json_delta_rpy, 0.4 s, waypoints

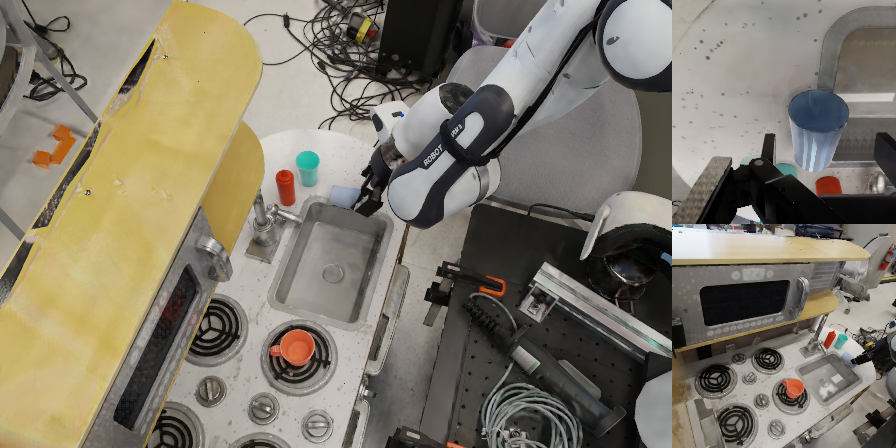R 554 -279 124, 38 2 -92, -5 100 0, 74. Camera 397 305 1090, 16 -46 -88, -94 -34 0

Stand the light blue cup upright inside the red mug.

{"arm": {"position": {"x": 6.4, "y": -2.8, "z": -28.4}, "rotation": {"roll": -0.1, "pitch": -0.9, "yaw": 0.0}, "grip": 0.84}}
